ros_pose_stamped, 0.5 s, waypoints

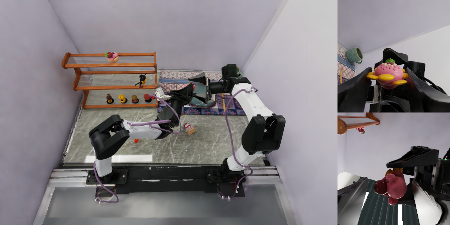R 356 -123 297, 15 93 -34, -95 4 -30, 76. L 347 -98 306, 94 -21 27, -32 -21 92, 59. Camera -122 8 859, 52 -2 -86, -2 -100 2
right_pose: {position: {x: 0.3558, y: -0.1226, z: 0.2972}, orientation: {x: -0.625, y: 0.529, z: 0.296, w: 0.492}}
right_gripper: {position: 0.0759}
left_pose: {position: {x: 0.3474, y: -0.0976, z: 0.3063}, orientation: {x: 0.520, y: 0.307, z: 0.581, w: 0.546}}
left_gripper: {position: 0.0587}

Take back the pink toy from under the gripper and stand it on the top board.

right_pose: {position: {x: 0.3516, y: -0.1822, z: 0.2984}, orientation: {x: -0.625, y: 0.531, z: 0.297, w: 0.489}}
right_gripper: {position: 0.0753}
left_pose: {position: {x: 0.3559, y: -0.0855, z: 0.3119}, orientation: {x: 0.537, y: 0.283, z: 0.598, w: 0.524}}
left_gripper: {position: 0.0180}
